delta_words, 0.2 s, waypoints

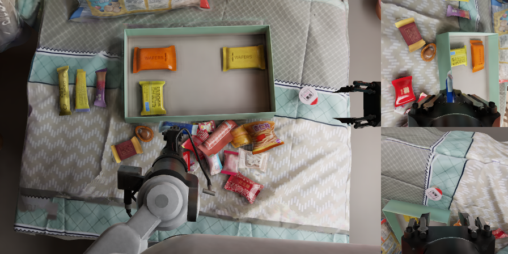R 322 1065 283, -59 79 18, 3 25 -97, 54. L -34 1087 234, 3 79 61, 5 -61 79, 11. Camera 1176, 0 98 21, 100 0 0

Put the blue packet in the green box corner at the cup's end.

R right 0 tipaway 0 open 1 L right 2 up 9 away 2 cw 1 close 2
